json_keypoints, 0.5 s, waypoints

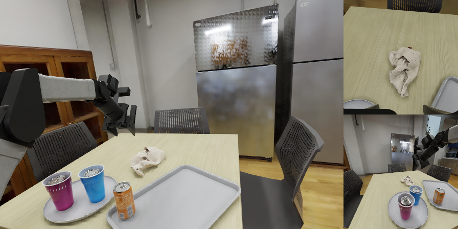R 596 19 225, 75 3 -67, 3 -100 0, 74. Camera -37 -338 453, 94 23 -23, 21 -97 -11
{"arm": {"points": [506.3, 16.2, 305.1, 594.3, 66.4, 225.4, 597.4, -27.6, 225.1]}}

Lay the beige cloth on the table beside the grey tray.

{"arm": {"points": [507.7, 16.2, 301.1, 594.5, 65.6, 219.7, 597.5, -28.0, 220.0]}}
